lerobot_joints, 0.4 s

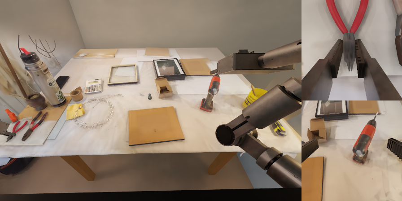R joints 166 -110 -74 -112 -33 130 -28, 580 -290 300, 76 0 -65, 0 -100 0, 92. L joints -111 -54 69 -98 -35 112 14, 498 682 23, 31 -1 -95, -1 -100 0, 15. Torso joints 618. Base. Head 0 45. Camera 144 4 573, 72 -1 -69, -2 -100 -1
{"right_j1.pos": 165.7, "right_j2.pos": -110.3, "right_j3.pos": -74.5, "right_j4.pos": -112.4, "right_j5.pos": -32.8, "right_j6.pos": 129.7, "right_j7.pos": -28.1, "right_grip.pos": 100, "left_j1.pos": -110.7, "left_j2.pos": -53.8, "left_j3.pos": 68.6, "left_j4.pos": -98.0, "left_j5.pos": -35.3, "left_j6.pos": 111.9, "left_j7.pos": 13.5, "left_grip.pos": 17, "t1.pos": 618.3, "forward.pos": 0.0, "left.pos": 0.0, "turn_left.pos": 0.0, "pan.pos": 0.0, "tilt.pos": 45.0}

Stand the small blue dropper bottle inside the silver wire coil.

{"right_j1.pos": 165.7, "right_j2.pos": -110.3, "right_j3.pos": -74.5, "right_j4.pos": -112.4, "right_j5.pos": -32.8, "right_j6.pos": 129.7, "right_j7.pos": -28.1, "right_grip.pos": 100, "left_j1.pos": -110.7, "left_j2.pos": -53.8, "left_j3.pos": 68.6, "left_j4.pos": -98.0, "left_j5.pos": -35.3, "left_j6.pos": 111.9, "left_j7.pos": 13.5, "left_grip.pos": 48, "t1.pos": 618.3, "forward.pos": 0.0, "left.pos": -0.1, "turn_left.pos": 0.0, "pan.pos": 0.0, "tilt.pos": 44.9}
